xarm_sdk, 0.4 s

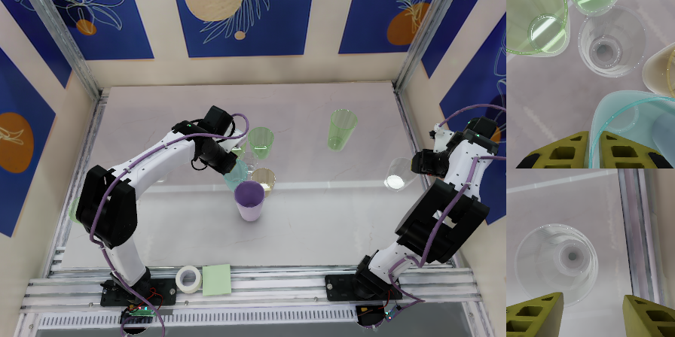R 296 -505 136, 39 -2 -92, -17 -98 -5, 41. L 337 63 116, 26 -26 -93, -65 -76 3, 5. Camera -177 -15 948, 51 0 -86, -2 -100 -2
right.set_servo_cartesian([295.6, -505.0, 135.7, -177.0, -23.0, -11.1])
right.set_gripper_position(373)
left.set_servo_cartesian([336.6, 63.5, 116.5, 178.0, -21.5, -39.9])
left.set_gripper_position(45)

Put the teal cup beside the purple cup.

right.set_servo_cartesian([308.6, -509.0, 102.9, -177.0, -22.9, -11.7])
right.set_gripper_position(374)
left.set_servo_cartesian([337.8, 60.0, 102.3, 177.2, -19.9, -39.8])
left.set_gripper_position(0)
